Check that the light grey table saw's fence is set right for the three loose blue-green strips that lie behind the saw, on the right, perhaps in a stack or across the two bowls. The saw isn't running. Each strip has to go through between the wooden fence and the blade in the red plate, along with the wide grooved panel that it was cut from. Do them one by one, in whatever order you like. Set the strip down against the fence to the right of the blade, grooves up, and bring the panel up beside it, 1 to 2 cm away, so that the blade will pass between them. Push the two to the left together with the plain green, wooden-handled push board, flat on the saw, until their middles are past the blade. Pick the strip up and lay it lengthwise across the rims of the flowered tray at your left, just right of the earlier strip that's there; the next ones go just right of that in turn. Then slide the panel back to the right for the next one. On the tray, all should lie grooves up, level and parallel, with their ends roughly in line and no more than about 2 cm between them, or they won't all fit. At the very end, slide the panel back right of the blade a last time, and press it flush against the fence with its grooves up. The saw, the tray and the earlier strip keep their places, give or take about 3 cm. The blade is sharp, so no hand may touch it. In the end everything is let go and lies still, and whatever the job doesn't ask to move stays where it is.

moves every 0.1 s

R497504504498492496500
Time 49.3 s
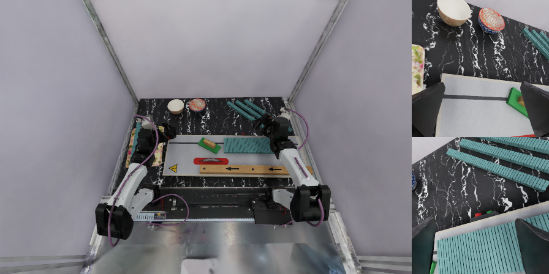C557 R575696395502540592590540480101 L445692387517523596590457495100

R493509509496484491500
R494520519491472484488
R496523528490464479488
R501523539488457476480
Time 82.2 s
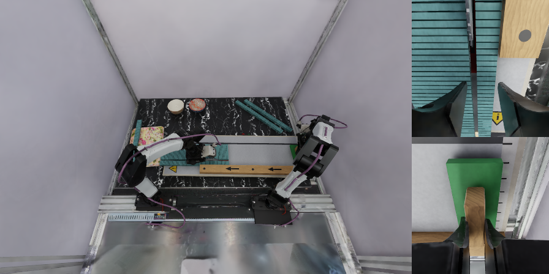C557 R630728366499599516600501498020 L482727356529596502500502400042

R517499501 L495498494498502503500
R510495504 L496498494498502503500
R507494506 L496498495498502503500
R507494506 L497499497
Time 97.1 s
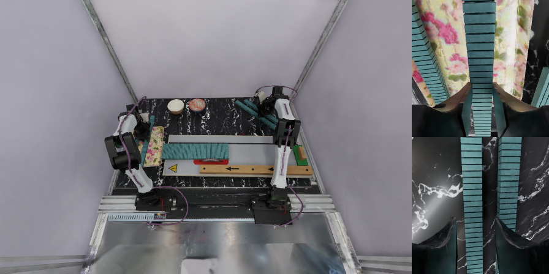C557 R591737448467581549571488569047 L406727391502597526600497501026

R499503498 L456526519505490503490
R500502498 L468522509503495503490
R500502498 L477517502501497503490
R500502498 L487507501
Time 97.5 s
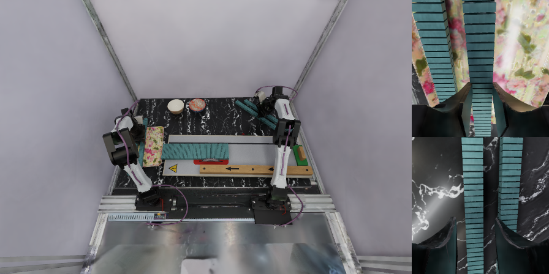C557 R591737448466581548571489569047 L398735392500597526599497510026

R500502498 L491499503501501503490
R501502498 L491496504502501503490
R501502498 L492496503501501503490
R501502498 L492496503502501503490
R501502498 L492496503502501503490
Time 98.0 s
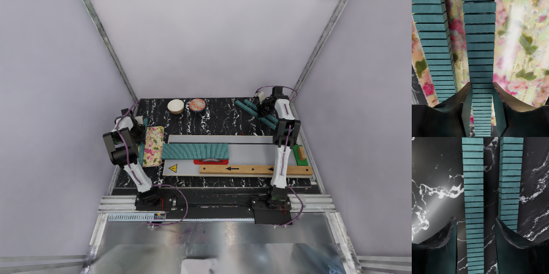C557 R591737448466581548571489569047 L398736392500597526600498509026

R501501499 L492496503502501503490
R501501499 L493496502
L495496502
L497496502
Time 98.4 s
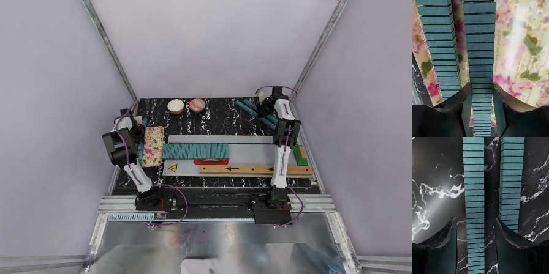C557 R591737448466581548571489569047 L396736392499596526600499509026

L499497502
L499497502
L500497502
L500497502
L500497502
L500497502
L500497501
L500497501
L501498501
L501498500
hold
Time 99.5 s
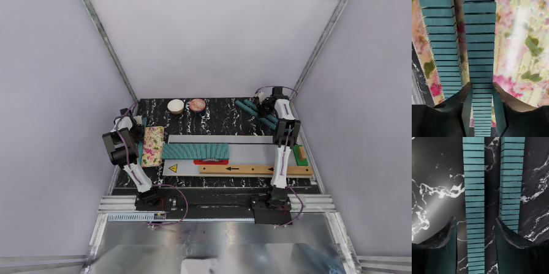C557 R591737448466581548571489569047 L396735393498596527600500508026

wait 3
L499506501501501500490
L497515502501502500490
L498521500
L499527496499501499490
L501524491497501498490
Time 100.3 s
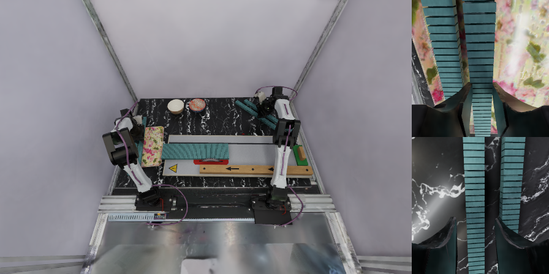C557 R591738448466581548571489569047 L395736395496595530600501508026

L502518491496500498490
L502514493496501498490
L502514493496501498490
L502510493496501498514
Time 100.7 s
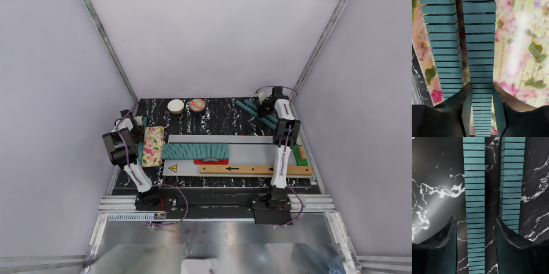C557 R591738448466581548571489569047 L395737394496595530600501508026

L502506492496501498508
L503501489495501498506
L504495487494501497500
L505483488495501497500
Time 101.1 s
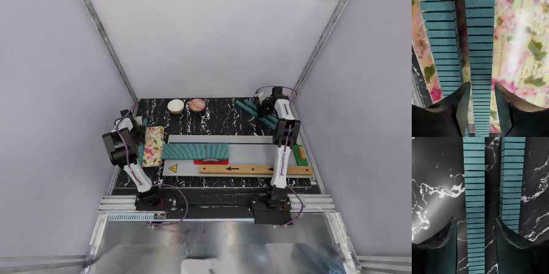C557 R591738448466581548571489569047 L395737393497596529600501508034

L506472490496501498500
L510475491499501499495
L514483490501501499495
R500501501 L527495478501502499484
